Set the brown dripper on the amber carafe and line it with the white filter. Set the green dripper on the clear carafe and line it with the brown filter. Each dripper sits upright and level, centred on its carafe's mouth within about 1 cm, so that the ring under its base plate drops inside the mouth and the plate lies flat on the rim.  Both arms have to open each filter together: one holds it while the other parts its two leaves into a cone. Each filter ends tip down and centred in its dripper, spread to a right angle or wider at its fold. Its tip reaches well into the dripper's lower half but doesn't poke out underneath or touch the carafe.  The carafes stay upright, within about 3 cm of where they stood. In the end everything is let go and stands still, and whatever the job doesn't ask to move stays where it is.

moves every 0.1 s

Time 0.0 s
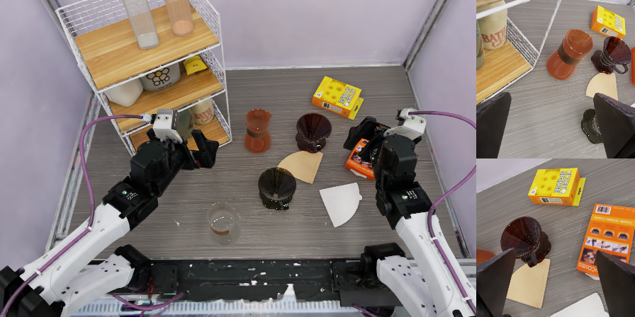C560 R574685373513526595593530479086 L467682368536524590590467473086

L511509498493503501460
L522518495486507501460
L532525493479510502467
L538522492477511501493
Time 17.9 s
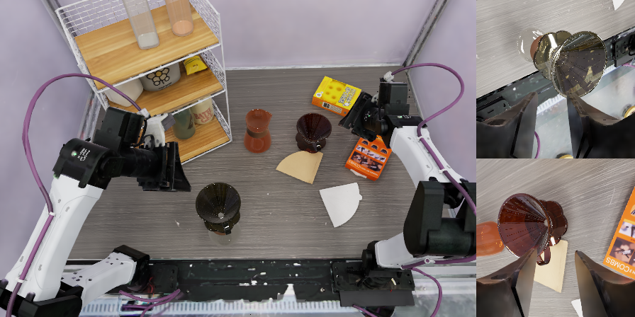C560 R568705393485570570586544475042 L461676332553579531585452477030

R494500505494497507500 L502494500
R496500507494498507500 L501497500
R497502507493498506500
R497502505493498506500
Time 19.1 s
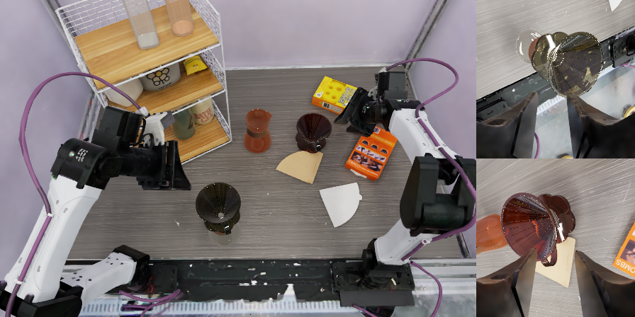C560 R565708397475576560584548473042 L461674332554578532584452476030

R500496501
R500497500
hold
hold
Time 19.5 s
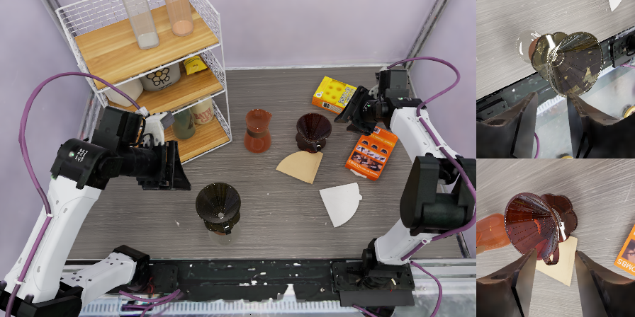C560 R565707397474576559583549474042 L461674332554578532584452476030

hold
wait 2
R496510504
R491521507
R487528509
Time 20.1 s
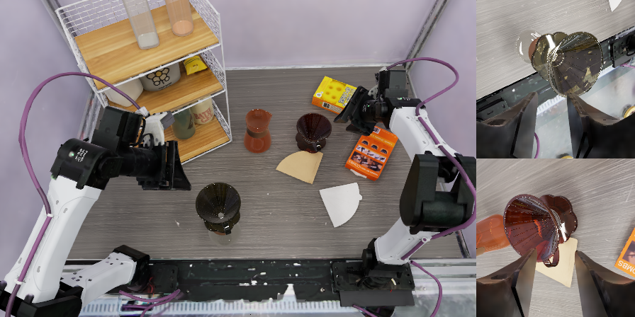C560 R565709398474576559583550473042 L461674332554578532584452476030

R486531508
R485529506
R491518506
R493515506503501498500
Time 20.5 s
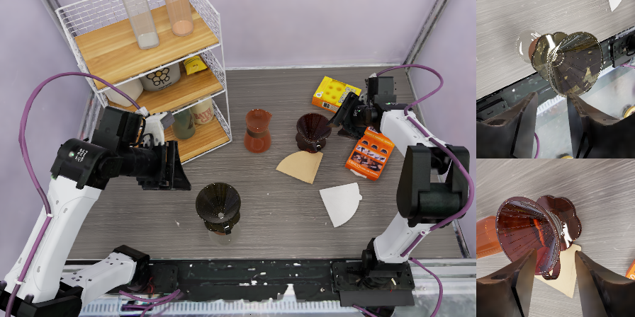C560 R561715399472577558582550473042 L461674332554578532584452476030

R494514505503501498500
R494516504
R493517502
R494516502
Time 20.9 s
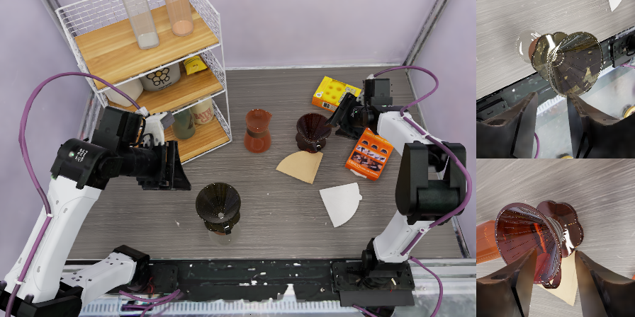C560 R560717401472576559582551474042 L461674332554578532584452476030

R494516501
R494516501
R495514500
R496511500
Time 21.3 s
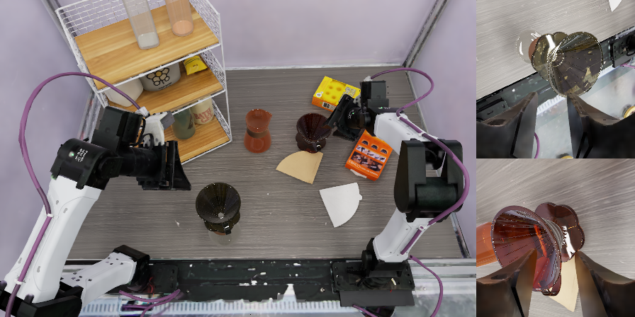C560 R559720402472575559582551474042 L461674332554578532584452476030

R497508499500501498460
R498507499500501498460
R498508498500501498470
R498508498500500498494
